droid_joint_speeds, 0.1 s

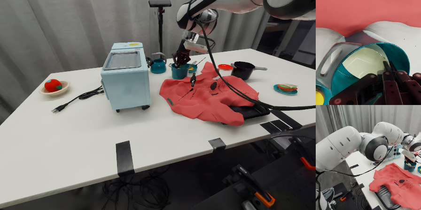R joints -8 65 4 -50 18 120 -9, 817 -18 70, 12 31 -94, 7 95 32, 4. Camera 138 385 399, 73 -28 -62, -39 -92 -4

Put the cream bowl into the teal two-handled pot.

[0.00, -0.07, -0.01, -0.14, 0.03, 0.10, -0.02, 0.98]
